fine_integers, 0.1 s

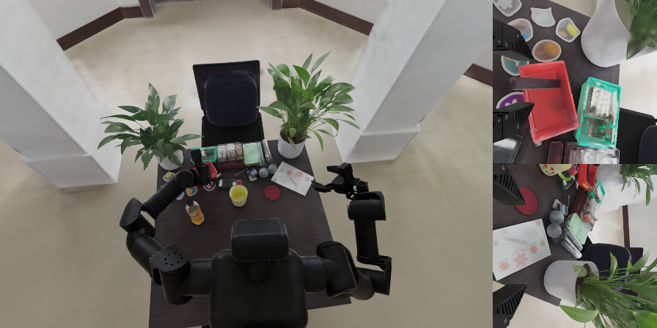R 478 -332 217, 63 52 -58, 63 -77 0, 108. L 556 263 103, 37 27 -89, 29 -94 -16, 64. Camera -106 32 1323, 51 -2 -86, -4 -100 0
47838,-33199,21670,-23987,-8549,-12391,10780,55633,26275,10270,-28306,-3713,-5990,6426

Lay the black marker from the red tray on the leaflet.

47838,-33192,21668,-23998,-8546,-12392,10780,55581,26237,9794,-28355,-3586,-5996,3672
